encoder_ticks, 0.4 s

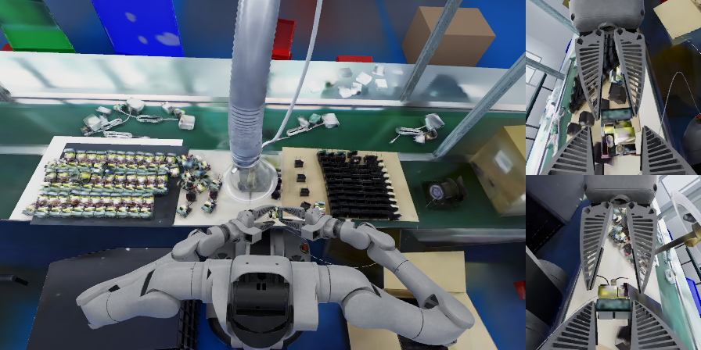R joints -134 -68 17 -128 -11 19 22, 366 -89 94, 45 76 -47, 64 9 76, 42. L joints 107 60 26 -149 28 19 -22, 363 -44 95, 54 -71 -45, -64 1 -77, 61. Camera -191 9 1245, 54 -1 -84, 1 -100 2
526,1272,2238,589,1923,2268,2300,42,3270,2736,2339,357,2372,2268,1800,61

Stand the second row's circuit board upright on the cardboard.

477,1330,2283,601,1978,2255,2309,36,3507,2836,2093,369,2239,2176,1933,66
